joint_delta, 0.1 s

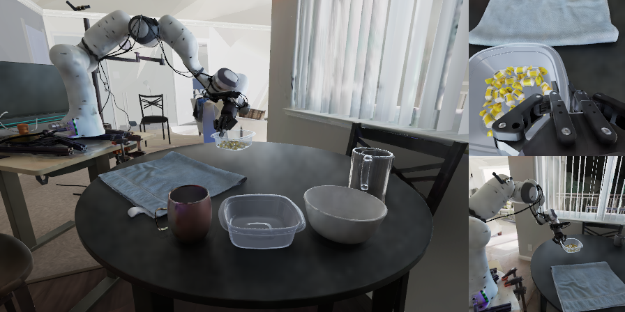R joints 23 55 2 -77 -38 100 -24, 618 124 93, -11 -70 -71, -93 32 -17, 17. Camera 1003 -863 313, -29 91 -29, 95 30 0

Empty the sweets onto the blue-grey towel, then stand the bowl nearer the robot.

R500504502507504481485483
